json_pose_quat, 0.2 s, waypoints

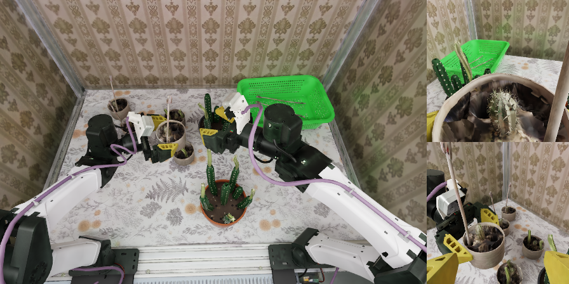R 272 -27 361, 55 81 -19, 83 -56 -2, 69. L 309 94 254, 34 -93 -11, -94 -34 -1, 82. Camera -91 -12 840, 54 -3 -84, -3 -100 2
{"right": {"position": [0.272, -0.027, 0.361], "rotation": [0.304, -0.685, -0.354, -0.560], "gripper": 0.069}, "left": {"position": [0.309, 0.094, 0.254], "rotation": [0.381, 0.608, -0.430, 0.549], "gripper": 0.082}}

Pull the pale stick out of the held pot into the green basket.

{"right": {"position": [0.258, -0.022, 0.391], "rotation": [0.327, -0.639, -0.353, -0.600], "gripper": 0.070}, "left": {"gripper": 0.071}}
